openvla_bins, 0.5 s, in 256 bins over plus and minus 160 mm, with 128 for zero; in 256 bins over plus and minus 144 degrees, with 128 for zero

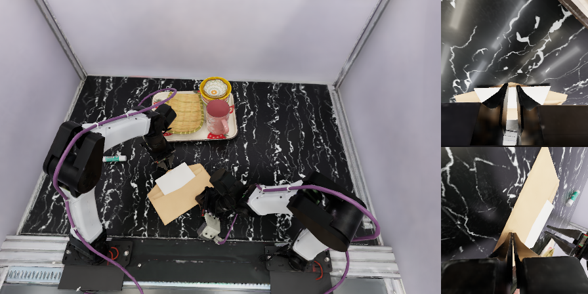R -76 180 884, -74 35 57, -66 -51 -54, 0. L -195 64 944, -4 48 88, 80 -51 31, 12. Camera 870, 2 -52 -86

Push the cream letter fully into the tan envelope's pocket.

128 128 128 128 128 128 0 128 128 128 128 128 128 33
